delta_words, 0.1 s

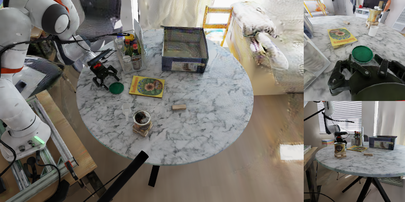R -219 928 808, 68 49 -54, -62 0 -78, 88. Camera 942, 0 80 60, 100 0 0

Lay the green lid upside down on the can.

R right 9 down 5 near 7 tipaway 1 cw 1 tipleft 1 close 1
